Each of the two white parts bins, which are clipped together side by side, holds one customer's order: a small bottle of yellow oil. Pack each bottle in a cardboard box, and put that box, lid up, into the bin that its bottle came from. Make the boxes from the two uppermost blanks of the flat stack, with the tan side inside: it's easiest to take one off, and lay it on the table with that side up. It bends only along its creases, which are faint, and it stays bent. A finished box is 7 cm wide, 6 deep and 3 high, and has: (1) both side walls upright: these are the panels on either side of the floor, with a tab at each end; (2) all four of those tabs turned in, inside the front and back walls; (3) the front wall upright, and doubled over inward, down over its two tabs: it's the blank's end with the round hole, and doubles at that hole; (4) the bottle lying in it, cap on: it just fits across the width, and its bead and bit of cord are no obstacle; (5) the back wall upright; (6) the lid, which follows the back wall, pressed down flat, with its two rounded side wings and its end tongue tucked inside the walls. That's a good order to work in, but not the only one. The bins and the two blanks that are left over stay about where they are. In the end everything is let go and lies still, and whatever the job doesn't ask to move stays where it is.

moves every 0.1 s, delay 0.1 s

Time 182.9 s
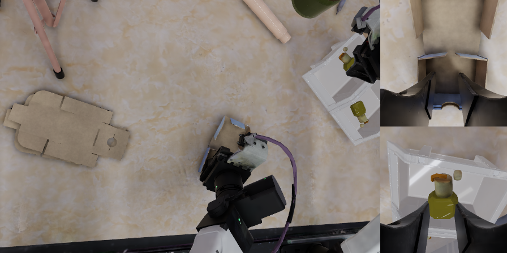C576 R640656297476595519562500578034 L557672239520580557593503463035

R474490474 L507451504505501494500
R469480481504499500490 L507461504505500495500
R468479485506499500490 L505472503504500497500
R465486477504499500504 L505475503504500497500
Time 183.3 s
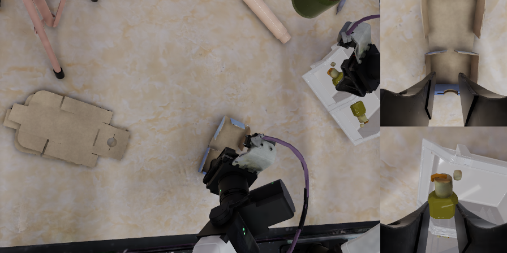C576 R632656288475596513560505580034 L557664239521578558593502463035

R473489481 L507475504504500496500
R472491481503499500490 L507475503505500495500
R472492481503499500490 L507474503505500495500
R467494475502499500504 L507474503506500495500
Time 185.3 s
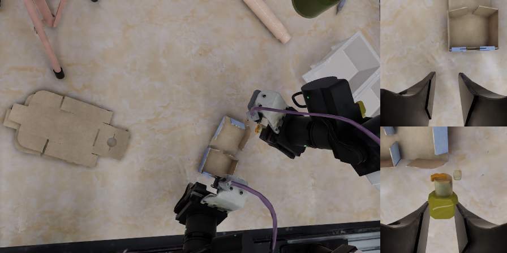C576 R583654254474596509544504590034 L541660227528568567592501460035

R474505478 L485490507501498482500
R474505479502500501490 L490489506502500481500
R473506480 L490491505501501480500
R472507479503501501504 L484494504501502481500
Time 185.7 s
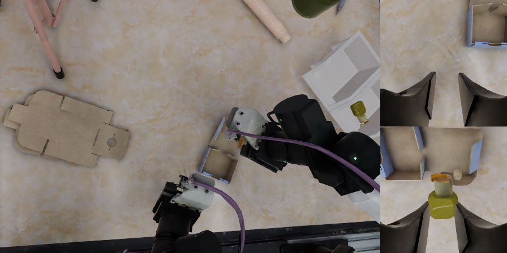C576 R573656246474596508540504591034 L531662227533565568593489465035

R478506483 L491491504502502484500
R483507486502501501490 L500487503503504486500
R486508490502502501490 L504488503503504488500
R488510490502502500504 L500491502502504489500
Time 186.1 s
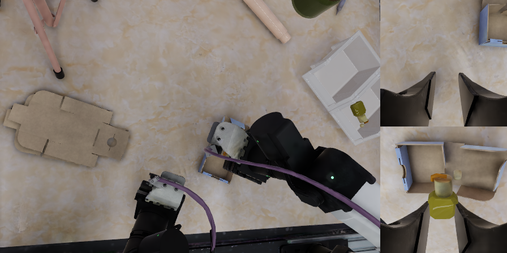C576 R565658241473596508538503592034 L524663228540562568592477467035

R487511489 L499491503502503490500
R491511491501501500490 L502490503503503491500
R494512494 L506489502503503492500
R496513494500502500504 L507489502504503493500
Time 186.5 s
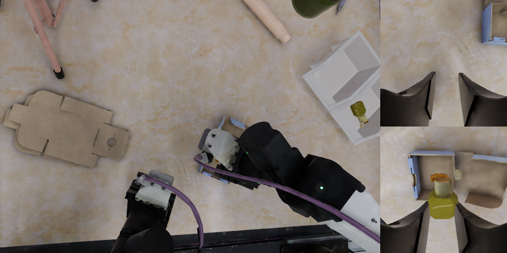C576 R561659238472596509537502593034 L522663228543561567590473467035

R496513493 L507489503504502494500
R495513493499501499490 L507488504504502495500
R495513492 L507488504504502495500
R496513494499501499504 L507488504504502495500
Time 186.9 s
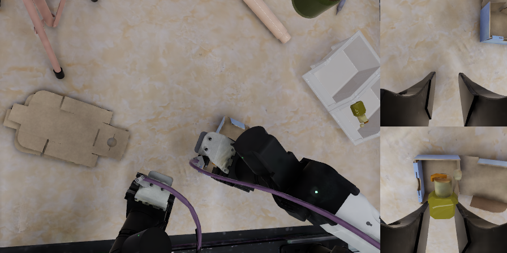C576 R559660237472595509537502593034 L522663228544560567590472466035

R498512496 L506489504503501496500
R500511497500501499490 L504492503502501497500
R502510498 L502496502
R502511497499502498504 L501498501
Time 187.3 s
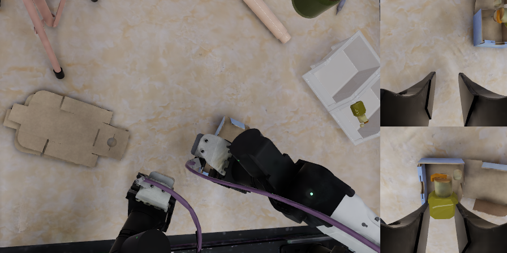C576 R558660236471595509537502593034 L523661228547557568588470465035

R503511497 L501498501
R503511497499501498490
R502509497
R501506498500501499504
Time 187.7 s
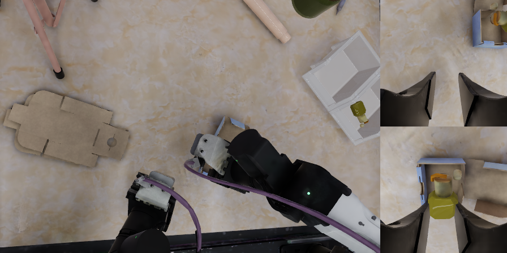C576 R559662236473596509537502593034 L524661229547556568588469464035

hold
R500500500501500501490
hold
R501499500500500500504
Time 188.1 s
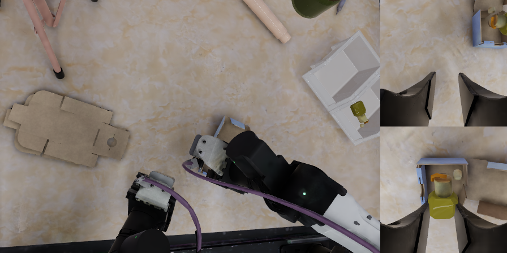C576 R559664235473596509538502592034 L524661229547556568588469464035

R500497501
R500497501500500501490
R500497501
R500497501500500500504
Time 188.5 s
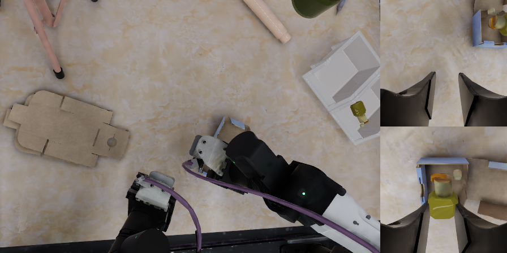C576 R559664235473596509538502592034 L524661229547556568588469464035

R499497500
R499497500500500500490
R499497501
R500497501500500500504
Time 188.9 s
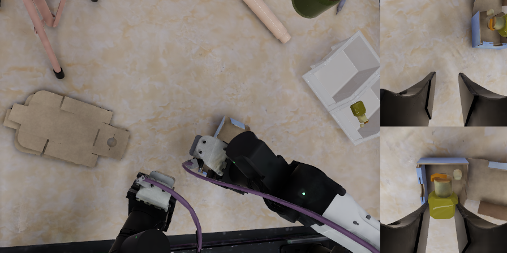C576 R559664235473596509538502592034 L524660229547556568588469464035

R499497501
R499497501500500501490
R498497501
R499499501500500501504
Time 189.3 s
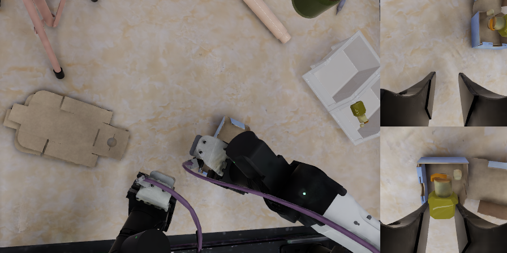C576 R559663235473596509538502592034 L524660229547556568588469464035

hold
hold
R499499500500499500490
R499502500500500500490
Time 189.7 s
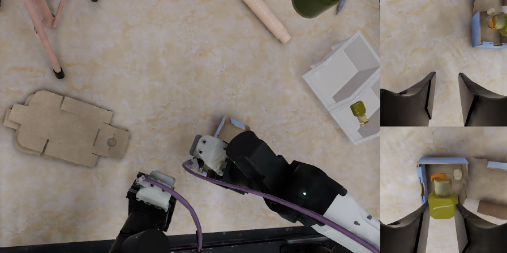C576 R559663235473596509538502592034 L524661229547556568588469464035

R500505501500501500504
R500510501
R500515501500501500490
R500518500
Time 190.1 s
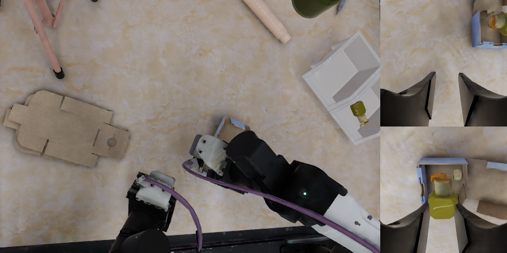C576 R558663236473596509538502592034 L524661229547556568588469464035

R502521499499501500504
R504523497
R504523497498501498490
R504523498
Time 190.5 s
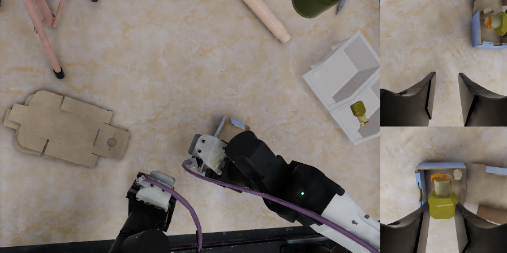C576 R558665236471595511538501592034 L524661229547556568588469464035

R504523498498501498504
R505521497
R505518496
R505516497498501498490
